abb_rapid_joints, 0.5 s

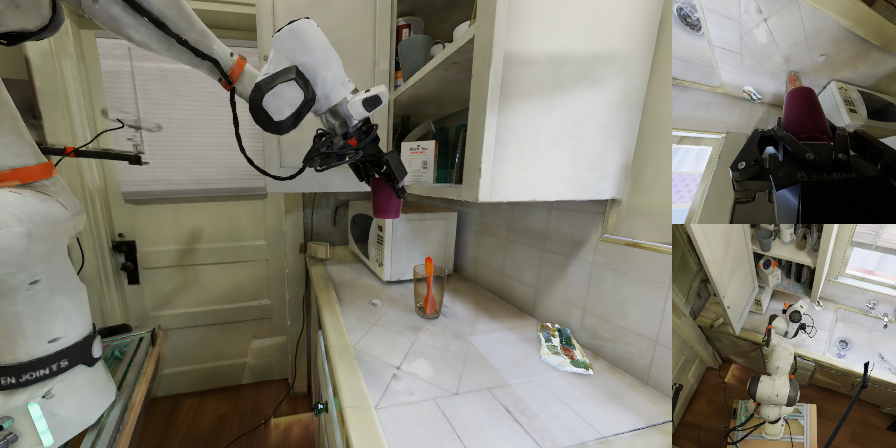R joints 6 -14 -16 -134 12 160 -23, 608 -101 353, 63 3 -78, -3 100 1, 71. Camera 260 -535 384, 44 88 -18, 90 -44 -1
MoveAbsJ [6.2,-14.1,-16.1,-134.5,12.4,160.1,-23.0], vmax, fine, tool0;
g_MoveTo 70.9;

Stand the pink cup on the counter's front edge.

MoveAbsJ [0.9,-10.8,-13.1,-142.9,8.1,173.5,-13.2], vmax, fine, tool0;
g_MoveTo 31.0;
